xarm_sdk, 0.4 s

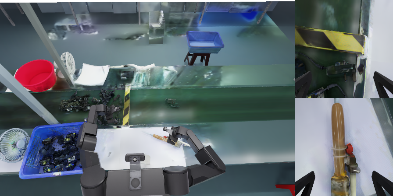R 358 -260 86, 13 32 -94, 91 -40 -1, 91. L 553 182 101, 7 -53 -85, -99 -12 0, 100. Camera -98 -38 1333, 56 -4 -83, -4 -100 2
right.set_servo_cartesian([357.8, -259.6, 85.8, -179.1, -20.1, 65.9])
right.set_gripper_position(771)
left.set_servo_cartesian([552.6, 181.5, 101.4, -179.8, -32.0, -83.3])
left.set_gripper_position(846)

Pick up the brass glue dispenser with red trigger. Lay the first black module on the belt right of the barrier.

right.set_servo_cartesian([360.7, -256.5, 67.5, -180.0, -19.8, 68.1])
right.set_gripper_position(767)
left.set_servo_cartesian([553.6, 185.3, 82.0, -180.1, -31.7, -82.3])
left.set_gripper_position(844)
